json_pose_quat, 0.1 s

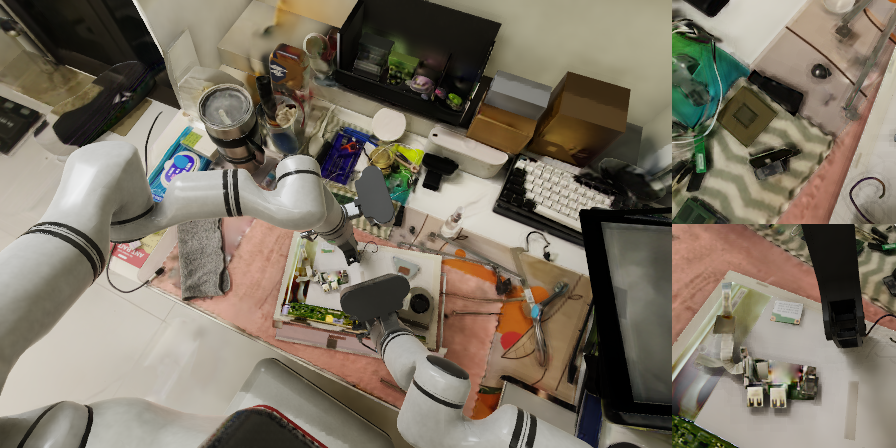R 297 25 34, 31 35 -88, 76 -66 0, 26. L 387 105 34, 20 -19 -96, -71 -71 0, 20. Camera 159 16 752, 33 20 -92, 52 -86 0
{"right": {"position": [0.297, 0.025, 0.034], "rotation": [0.098, -0.883, -0.403, -0.219], "gripper": 0.026}, "left": {"position": [0.387, 0.105, 0.034], "rotation": [0.052, 0.915, -0.380, 0.129], "gripper": 0.020}}

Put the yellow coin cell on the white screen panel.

{"right": {"position": [0.296, 0.027, 0.030], "rotation": [0.100, -0.883, -0.403, -0.219], "gripper": 0.000}, "left": {"position": [0.386, 0.103, 0.030], "rotation": [0.053, 0.914, -0.381, 0.130], "gripper": 0.000}}
